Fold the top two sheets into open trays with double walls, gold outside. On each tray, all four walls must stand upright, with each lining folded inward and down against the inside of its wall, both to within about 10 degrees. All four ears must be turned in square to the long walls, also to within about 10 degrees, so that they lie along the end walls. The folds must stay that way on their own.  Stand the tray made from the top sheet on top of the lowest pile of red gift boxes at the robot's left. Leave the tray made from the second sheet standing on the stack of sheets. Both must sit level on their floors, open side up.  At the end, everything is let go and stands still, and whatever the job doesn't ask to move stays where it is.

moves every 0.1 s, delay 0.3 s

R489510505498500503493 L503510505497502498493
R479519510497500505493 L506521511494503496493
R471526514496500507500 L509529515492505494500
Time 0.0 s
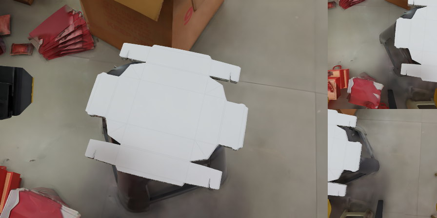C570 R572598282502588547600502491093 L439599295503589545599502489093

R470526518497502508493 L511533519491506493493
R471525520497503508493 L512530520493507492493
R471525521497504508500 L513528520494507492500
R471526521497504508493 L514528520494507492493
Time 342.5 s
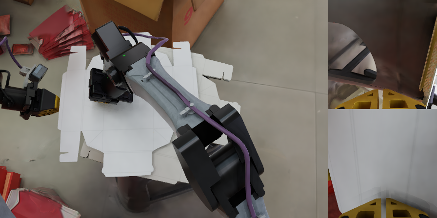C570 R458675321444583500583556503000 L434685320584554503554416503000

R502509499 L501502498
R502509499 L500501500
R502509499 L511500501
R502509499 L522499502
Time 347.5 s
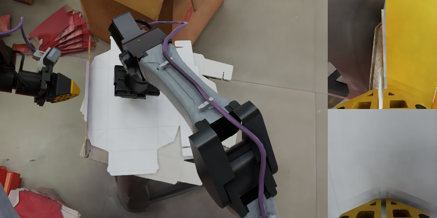C570 R479675323472596504596528504000 L447675325585552504552415502000

R513496498502499496500 L500526493496501501500
R513498498502499495500 L503526493495501501500
R513501498501500495500 L505525492495501500500
R513503497501500495500 L507523492494500500500
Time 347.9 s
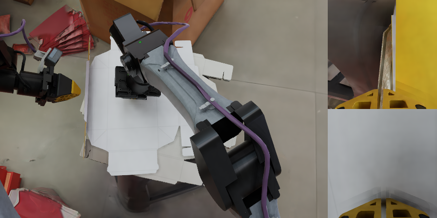C570 R479675323472596505596528505000 L446677326585553505553415500000

R513503497500500495500 L513520492494501500500
R514503496500500494500 L516517493494500500500
R514503496500500494500 L515510495495500500500
R513503496500500494500 L514502496496500500500
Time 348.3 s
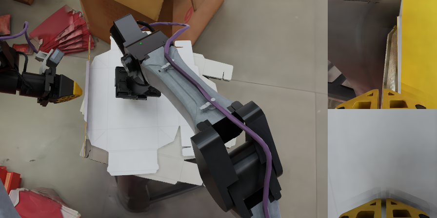C570 R479675323471596506596529505000 L448679325585553505553415500000

R513503496500500494500 L512492496496501500500
R513503496499500494500 L512485496496501499500
R513503496499500494500 L515477496496501498500
R513503496499500494500 L518470496496501497500
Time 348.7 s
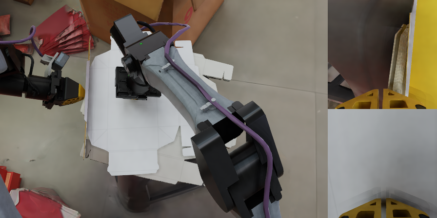C570 R479675323471596506596528505000 L449681325584555505555416501000

R513503496500500494500 L518471495496501495500
R513503496499500495500 L522474494495501494500
R513503496499500495500 L521481492493500495500
R512503496499499495500 L520486491492500495500
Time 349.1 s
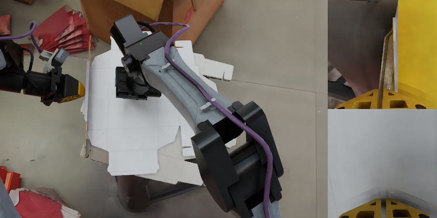C570 R479675323472596506596528505000 L450676326582557506557418498000

R512503496499499495500 L519489490492500495500
R512503496499499495500 L515493491492500496500
R512503496499499495500 L513495491492500497500
R512503495499499495500 L511496492493500498500
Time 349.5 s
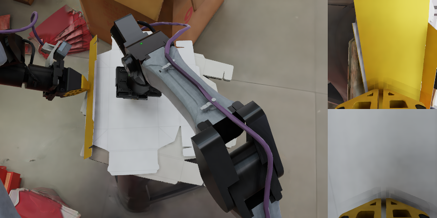C570 R480675323472596506596528505000 L454670327583556506556417498000

R512503495499499495500 L511496492494500498500
R512503496499499495500 L509496492494500498500
R512503495499499495500 L505498493495499499500
R512503495499499495500 L502500494495499499500
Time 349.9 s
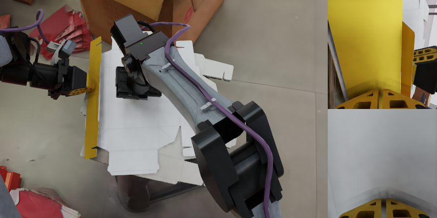C570 R480675323472596506596528505000 L458669326584554504554416500000

R512503496499499495500 L501501495496499500500
R512503496499499495500 L500501497497500500500
R512503496499499495500 L500501497
R512503495499499495500 L500501497
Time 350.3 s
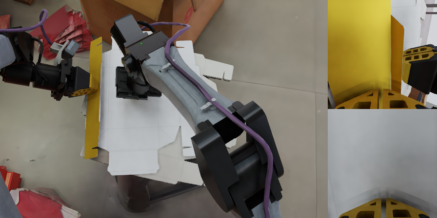C570 R480675323472596506596528505000 L459668325584554503553416502000

R512503496499499495500 L500501497
R512503495499499495500 L500501497
R512503495499499495500 L500501497
R512503496499499495500 L500501498
R512503495499499495500
R512503495499499495500
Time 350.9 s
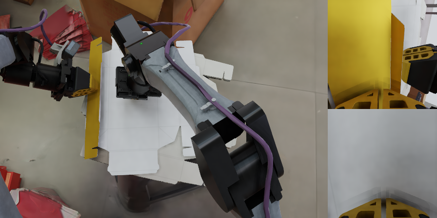C570 R480675323472596506596528505000 L459668325585553503553415503000

R512503495499499495500
R512503495499499495500
R512503496499499495500 L499502501
R512503495499499495500 L499502501
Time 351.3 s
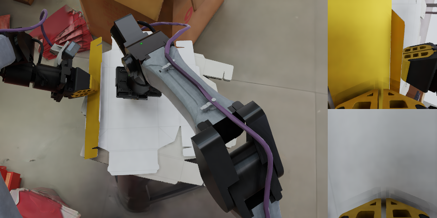C570 R480675323472596506596528505000 L459668325585553502553415504000

R512503495499499495500 L499502501
R512503496499500495500
R512503495499499495500
R512503495499499495500
R512503495499499495500
R512503495499499495500
R512503495499499495500
R512503496499500495500
R512503495499499495500
R512503495499499495500
R512503495499499495500
R512503496499500495500 L492495509500500500526
R512503496499500495500 L485489519500500500526
R512503495499499495500 L478494516500500500540
R512503495499499495500 L476504503497500499533
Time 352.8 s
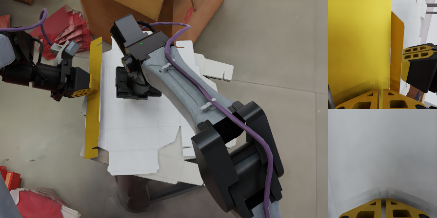C570 R480675323472596506596528505000 L459667325584554502554416503007

R512503496499499495500 L481520491494499498536
R512503496499500495500 L488528489494499498519
R512503495499499495500 L496523492496500499508
R512503495499499495500 L504516494
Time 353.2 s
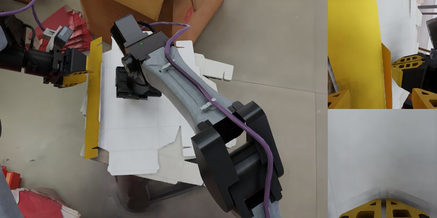C570 R480675323472596506596528505000 L453665331584554504554416501063

R512503496499499495500 L509513496
R512503495499500495500 L508512496
R512503495499500495500 L511510498
R512503495499499495500 L510508500
